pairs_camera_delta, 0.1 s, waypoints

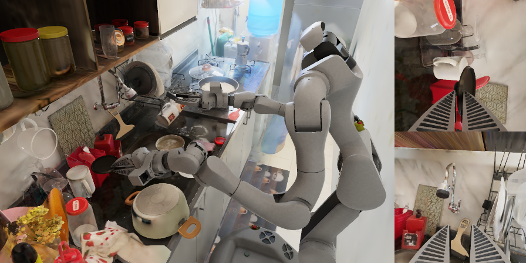R -90 -163 1467, -100 -4 3, 5 -71 70, 35. L -292 128 1080, -83 14 54, -39 -84 -37, 10. Camera 934, 0 -83 -56

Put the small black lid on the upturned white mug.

R: position x=-70 y=-8 z=-6 rotation rx=+0.3 ry=+0.3 rz=+0.5 grip=-1 | L: position x=-50 y=+11 z=-17 rotation rx=-0.4 ry=-1.4 rz=-0.8 grip=-6
